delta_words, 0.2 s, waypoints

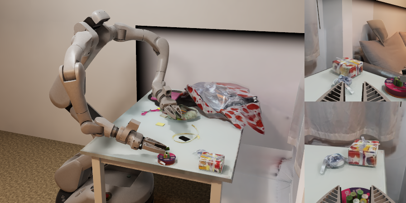R 52 781 1448, 94 31 -14, -15 0 -99, 40. L 142 706 1695, 34 17 -93, -94 -1 -34, 25. Camera 845, 0 34 94, 100 0 0

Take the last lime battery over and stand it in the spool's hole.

R left 17 up 11 away 3 tipaway 0 open 2 L right 0 tipaway 0 open 2
